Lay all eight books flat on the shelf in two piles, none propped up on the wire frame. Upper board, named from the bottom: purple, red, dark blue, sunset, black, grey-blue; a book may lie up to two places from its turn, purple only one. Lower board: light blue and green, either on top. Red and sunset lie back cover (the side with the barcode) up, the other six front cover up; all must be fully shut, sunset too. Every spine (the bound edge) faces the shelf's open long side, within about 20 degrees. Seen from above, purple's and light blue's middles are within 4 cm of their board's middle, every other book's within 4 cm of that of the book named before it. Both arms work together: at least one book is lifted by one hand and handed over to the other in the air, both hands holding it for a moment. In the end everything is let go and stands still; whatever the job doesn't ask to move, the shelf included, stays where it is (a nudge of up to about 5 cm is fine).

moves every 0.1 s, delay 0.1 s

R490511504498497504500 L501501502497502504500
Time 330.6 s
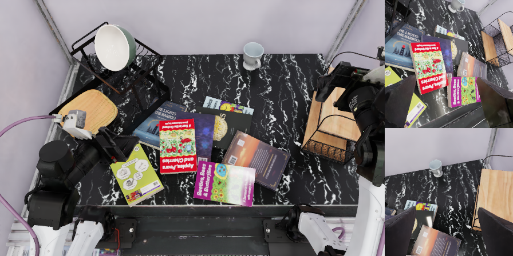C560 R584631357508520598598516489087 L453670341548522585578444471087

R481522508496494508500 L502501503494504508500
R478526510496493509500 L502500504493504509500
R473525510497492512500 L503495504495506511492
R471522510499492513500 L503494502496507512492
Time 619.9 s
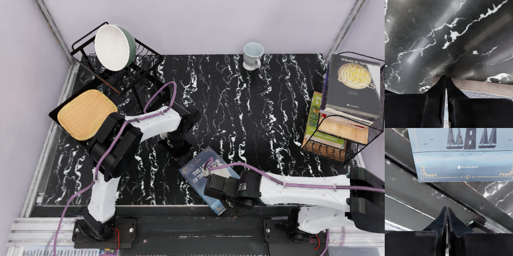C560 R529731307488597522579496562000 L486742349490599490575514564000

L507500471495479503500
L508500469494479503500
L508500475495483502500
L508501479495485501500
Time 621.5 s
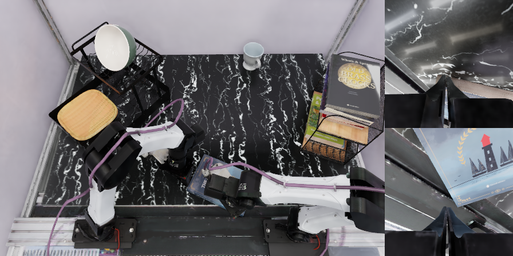C560 R529731307488597522579496562000 L491742331491596475543526587000

L503501499
L503501499
L503501500
L502501500
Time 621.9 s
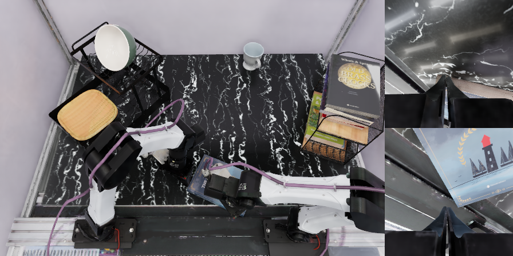C560 R529731307488597522579496562000 L491742331491596475542527587000

L502501501
L501501501
L501501501
L501501501
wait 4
R507504501500496499500 L495501504
R514507502501493499500 L489501507
R521511503501489498500 L490501507
R527514503501487498500 L491501506
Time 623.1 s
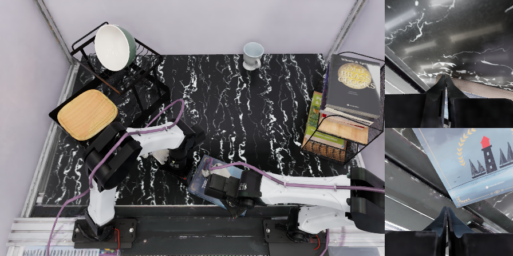C560 R531731307488597522577495564000 L491742331492596474542527587000

R519511502500490499500 L491500504
R510507500500493500500 L491500503
R503505499499495500500 L490487503
R501505498499497500500 L489475503
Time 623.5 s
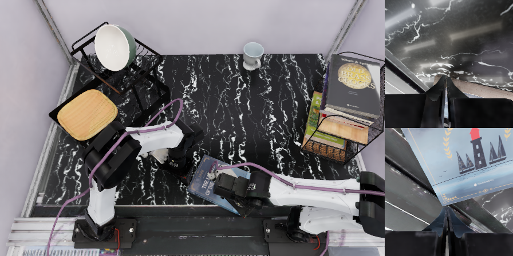C560 R536733308488597522571492570000 L491742332493596474542526587000

R502505497 L489463503
R502505497 L491454503
R502505497 L493455506503505497500
R501503498 L491461507505508494500
